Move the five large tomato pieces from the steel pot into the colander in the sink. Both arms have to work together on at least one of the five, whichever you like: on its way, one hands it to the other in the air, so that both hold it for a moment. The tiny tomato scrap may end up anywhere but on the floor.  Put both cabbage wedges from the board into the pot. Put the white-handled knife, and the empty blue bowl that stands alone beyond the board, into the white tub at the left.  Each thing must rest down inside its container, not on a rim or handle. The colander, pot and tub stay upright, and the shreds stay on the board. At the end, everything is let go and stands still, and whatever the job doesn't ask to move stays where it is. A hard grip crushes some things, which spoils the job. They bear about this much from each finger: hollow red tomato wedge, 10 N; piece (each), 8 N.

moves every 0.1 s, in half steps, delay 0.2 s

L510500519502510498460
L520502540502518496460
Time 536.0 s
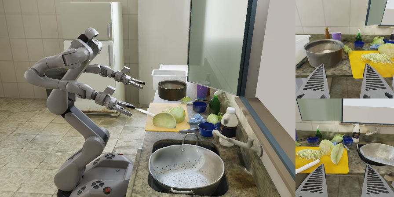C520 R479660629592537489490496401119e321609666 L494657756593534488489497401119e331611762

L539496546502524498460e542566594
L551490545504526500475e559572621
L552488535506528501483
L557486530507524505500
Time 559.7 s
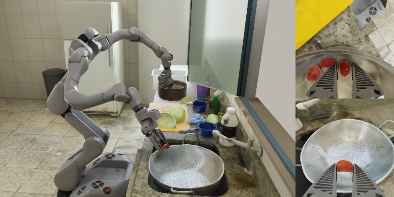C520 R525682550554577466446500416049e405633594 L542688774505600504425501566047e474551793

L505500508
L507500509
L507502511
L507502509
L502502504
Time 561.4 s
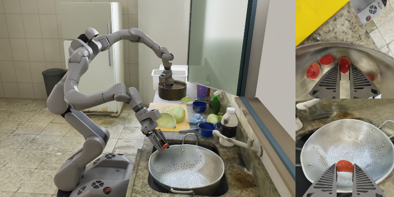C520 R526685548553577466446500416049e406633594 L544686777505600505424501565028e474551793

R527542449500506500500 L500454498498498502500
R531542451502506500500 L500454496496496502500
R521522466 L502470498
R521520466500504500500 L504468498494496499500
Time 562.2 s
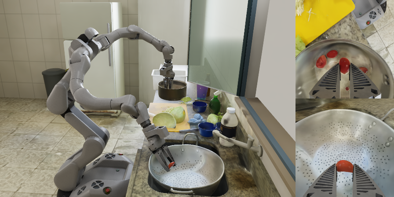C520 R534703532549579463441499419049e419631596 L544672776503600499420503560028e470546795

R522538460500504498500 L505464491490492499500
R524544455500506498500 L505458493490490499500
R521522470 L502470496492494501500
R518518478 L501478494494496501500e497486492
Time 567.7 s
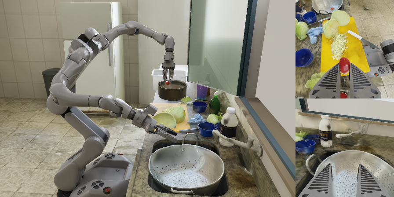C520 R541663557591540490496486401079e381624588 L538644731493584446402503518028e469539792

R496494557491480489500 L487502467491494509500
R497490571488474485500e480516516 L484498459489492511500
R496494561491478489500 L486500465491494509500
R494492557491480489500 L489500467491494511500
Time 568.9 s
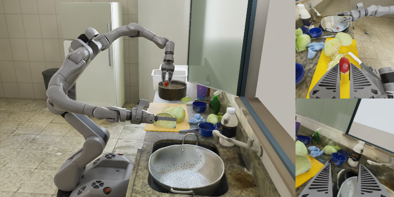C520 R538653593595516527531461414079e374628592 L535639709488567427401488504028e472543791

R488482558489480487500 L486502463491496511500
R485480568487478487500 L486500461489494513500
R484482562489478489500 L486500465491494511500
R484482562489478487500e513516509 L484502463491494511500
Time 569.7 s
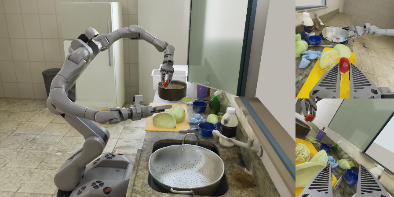C520 R532646616586506550545442431079e378632594 L533635695487555417403476499028e474547791

R484482560489478487500 L486504465491496513500
R484480558488480485500 L486506465491496513500
R481480566486478485500 L488500457489494513500
R482482560487480487500 L486504463491496511500
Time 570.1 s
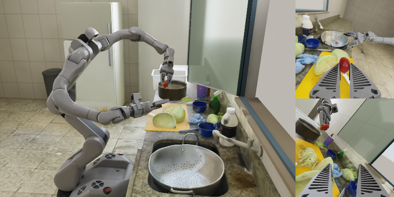C520 R528643628578503562548433443079e381633594 L532633687487547413405469498028e475550790

R484484560486478485500 L484504459493496511500
R483484568486476485500 L485502453491496513500
R488480560488480485500 L482504458491498513500e508526501
R492482563488480485500 L484512459493496511500e508530501
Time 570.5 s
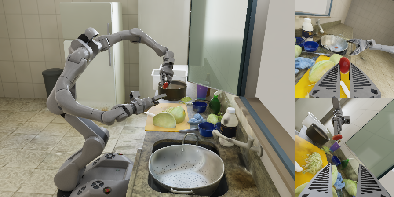C520 R524639642567502574548423458079e388635595 L531631678488539409408462496028e477554789

R495488571488480485500 L486522461493496511500
R499482568488480485500 L482518458493498511500
R500488542493488491500 L487512471495498507500
R513492531495494494500 L490510477
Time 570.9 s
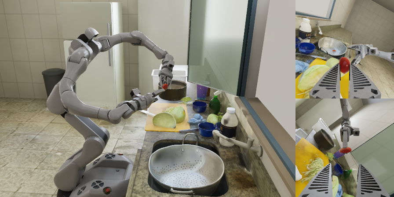C520 R523636654557502582546416470079e394636596 L530633671488533406410456495028e478558788

R520502534 L490510477
R522502534 L488510477
R517502528498498498500 L490508479
R514500523 L490506483
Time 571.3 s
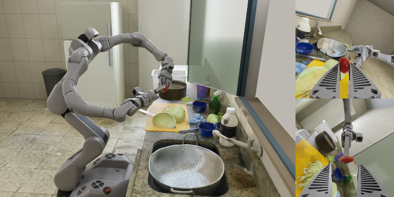C520 R525636660556502583545415472079e398638597 L529634668489533406411455495028e479559787

R514500517 L490506485
R512504515 L493506489
R509502513 L493504489
R509502513 L493504491
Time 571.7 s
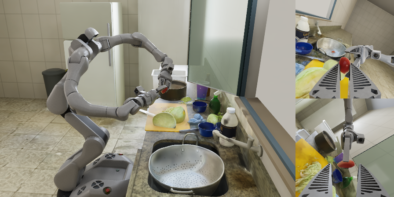C520 R528636663555502583544415473079e401639599 L529635665489533406411455495028e480560786

R509504513 L495504490498500502500
R507504513500498500500 L493504491
R507502509 L493506493
R503502506 L495502494
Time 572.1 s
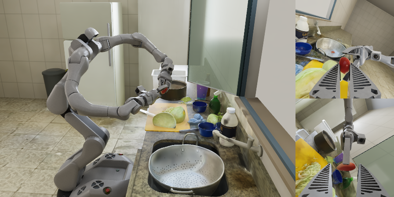C520 R529636665555502584544415472079e402639600 L528636664489532406411455495028e480560785

R498502504 L493502495
R498504504 L494502497
R498504504 L496502496
R498504504 L496502496
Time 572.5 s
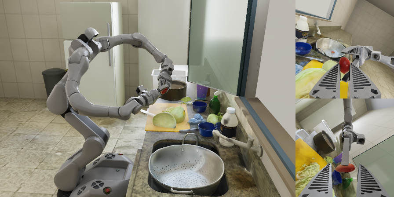C520 R530636666555501584544415472079e403640600 L528636663489532406411455495028e481561785

R498504502 L496502498
hold
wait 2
R500502502498500500473
R500500500500500500473
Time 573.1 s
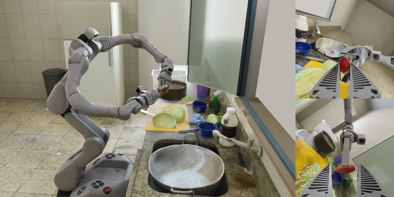C520 R529636666555502584544415473079e403640600 L528636663489532406411454495028e481561785

R500500500500500500487
hold
hold
hold
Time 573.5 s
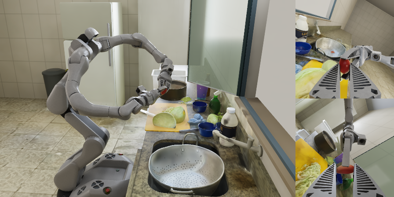C520 R529636666554502584544414473053e403640600 L528636663489532406411454495028e481561785

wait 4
L500500500500502500517
L500500500500502500517
L502502500502500500510
hold
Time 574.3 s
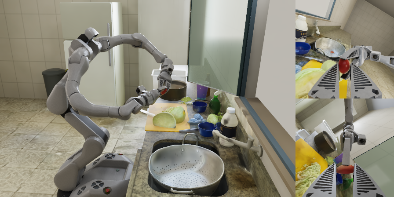C520 R529636666554502584544414473053e403640600 L528636663488532406411454496043e481561785

hold
hold
hold
R493504473 L502494520
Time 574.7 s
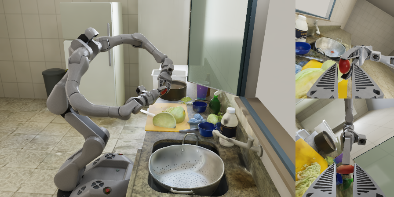C520 R529636666554502584545415473053e402639599 L528636664488532406411454496044e480560786

R486510445 L506486540
R485512427502508504500 L508486559502498502500
R486514423507516509500 L509488567506498501500
R486516439507516511500 L508490559506498501500
R491522449510520515500 L510494561510496501500e478486538
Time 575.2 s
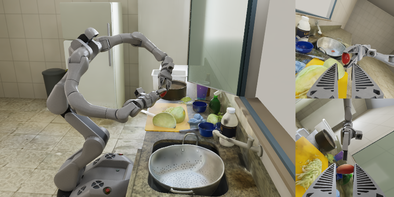C520 R527638652560502580545417468053e397637597 L529634674488535407411454494044e478558790

R497518448512524517500 L509504571514494501500e474486543
R496522460510520515500 L510504559510494501500
R498524462512520515500 L512504559512494503500
R501520454514524517500 L511508567516494502500
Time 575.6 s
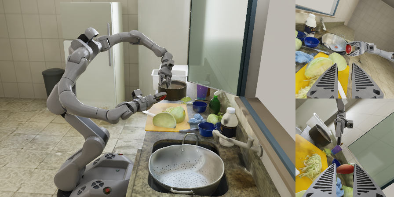C520 R527640644569503572547423458053e388635596 L531634685491541409412454488044e474555795

R500520462512520515500 L510502557512494501500
R500524464512520515500 L510502557512494501500
R503520453514524515500 L509508567516492502500
R502518462511520513500 L508504557512492503500e479494526
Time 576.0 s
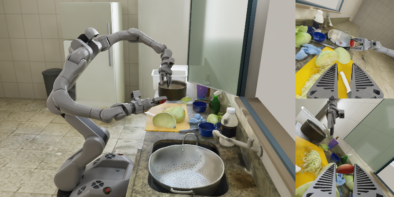C520 R528643635578505562547431445053e379634596 L533636696494550413413454480044e470551800

R502522462514520515500 L510504557512492501500e479498526
R505518451516524514500 L509516567516492502500
R502518460511522513500 L508512557514494503500
R502520460511522513500 L510506557512492501500
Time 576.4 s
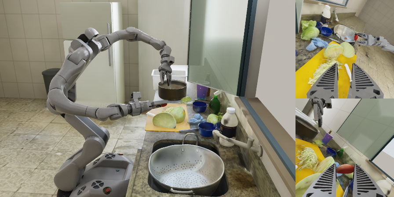C520 R529647626587508548543442431053e371633597 L534639710497559420415456470044e466549804

R503520451514524515500e471502515 L511508569516492502500
R502518458511520513500 L508506557514492503500
R502518458511522513500 L510504557512492501500e482498518
R503520449514526515500 L509512569516492500500e480502522
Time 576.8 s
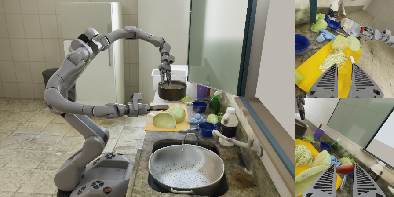C520 R530650619592512538539450422053e367632599 L536640720500566425417458463044e463547806

R502518458511520513500 L504512558512492503500
R502518456511520513500 L502512556512492503500
R502518445514526515500 L507510566516492502500
R502518458511522511500 L506508558514492501500
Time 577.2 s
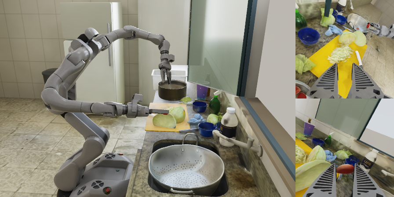C520 R531654608595520523529462412053e364632600 L537643733503574433420462453044e460546809

R500520458509520511500 L508506557514492501500
R501520448512524515500 L505510568516490500500
R501512454509520513500 L506508558514492501500
R502512456511520511500 L506508558514492501500
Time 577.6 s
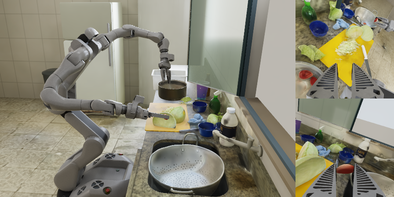C520 R531659600596527511519471406053e364633601 L538645744506580441423466446044e458544810

R502516445513526513500 L505512568516492502500e491504511
R501512454509522511500 L506508560514492501500e491506511
R501508454509520511500 L498516559512490503500
R500514446511524513500 L499518568516490502500
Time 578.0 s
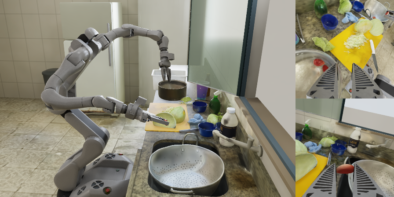C520 R531663592594535500508479403053e366635601 L540646755508586450426472439044e456543811

R501510452509522511500e531520507 L502510556514492503500
R501508454509522511500e539522508 L504510558514492501500
R500512446511524513500 L505514570518492500500
R501508452507520511500 L504512558514492501500
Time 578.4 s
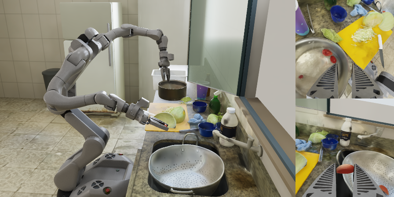C520 R530667583589544489494487401053e372637601 L540650767509591459430477432044e455543812

R499510448507522511500 L502512558514492501500
R496516444512526515500 L501518568518490502500
R499514454509520511500 L502514558514492503500
R501514454509520511500 L502522554516492502500e504508502
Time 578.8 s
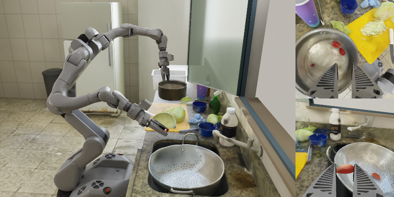C520 R529671571581555478478493403053e383641602 L540653781511595472435485426044e455543812

R497524446514524515500 L498534561520490502500e506512501
R500516456509520513500 L491538549517492504500
R502512458509520511500 L487548531515492505500
R498518458511520513500e553488489 L490556521517492504500
